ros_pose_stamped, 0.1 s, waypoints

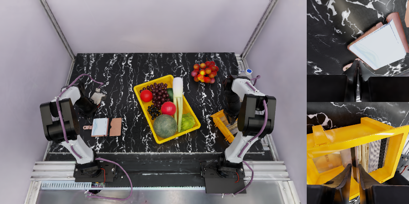R 231 -381 67, -29 -41 -86, -80 -39 45, 11. L 254 362 33, 0 -19 -98, -54 -83 15, 0. Camera -172 14 963, 50 1 -86, 0 -100 -1
right_pose: {position: {x: 0.2305, y: -0.3814, z: 0.0673}, orientation: {x: 0.833, y: -0.489, z: -0.020, w: 0.260}}
right_gripper: {position: 0.0106}
left_pose: {position: {x: 0.2544, y: 0.3625, z: 0.0334}, orientation: {x: 0.955, y: -0.281, z: 0.029, w: 0.089}}
left_gripper: {position: 0.0000}

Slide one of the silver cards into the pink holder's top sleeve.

right_pose: {position: {x: 0.2379, y: -0.3779, z: 0.0687}, orientation: {x: 0.834, y: -0.490, z: -0.015, w: 0.252}}
right_gripper: {position: 0.0012}
left_pose: {position: {x: 0.2549, y: 0.3623, z: 0.0336}, orientation: {x: 0.955, y: -0.282, z: 0.028, w: 0.088}}
